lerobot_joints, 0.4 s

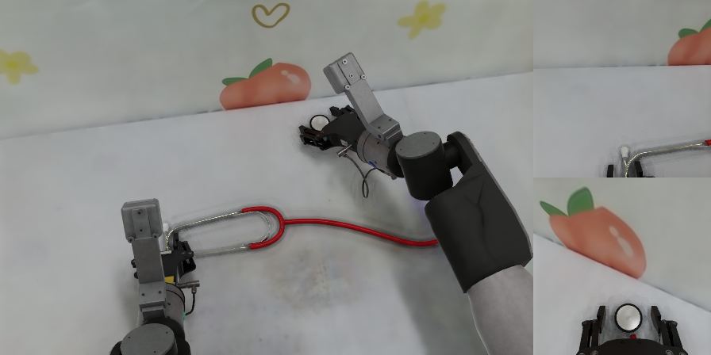R joints 25 6 -14 -65 0 35 18, 630 -95 22, 71 33 -62, 43 -90 1, 58. L joints 13 8 13 -106 -15 37 17, 456 187 14, 79 0 -62, 0 -100 -1, 27. Camera 131 82 827, 45 -7 -89, -16 -99 0
{"right_j1.pos": 25.2, "right_j2.pos": 6.0, "right_j3.pos": -14.2, "right_j4.pos": -65.3, "right_j5.pos": -0.5, "right_j6.pos": 34.7, "right_j7.pos": 17.5, "right_grip.pos": 83, "left_j1.pos": 13.1, "left_j2.pos": 8.2, "left_j3.pos": 13.2, "left_j4.pos": -106.2, "left_j5.pos": -15.3, "left_j6.pos": 37.5, "left_j7.pos": 17.4, "left_grip.pos": 39}

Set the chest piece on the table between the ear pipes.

{"right_j1.pos": 25.3, "right_j2.pos": 5.9, "right_j3.pos": -14.2, "right_j4.pos": -65.2, "right_j5.pos": -0.4, "right_j6.pos": 34.6, "right_j7.pos": 17.5, "right_grip.pos": 81, "left_j1.pos": 12.7, "left_j2.pos": 9.1, "left_j3.pos": 13.9, "left_j4.pos": -106.1, "left_j5.pos": -16.9, "left_j6.pos": 37.2, "left_j7.pos": 18.4, "left_grip.pos": 38}
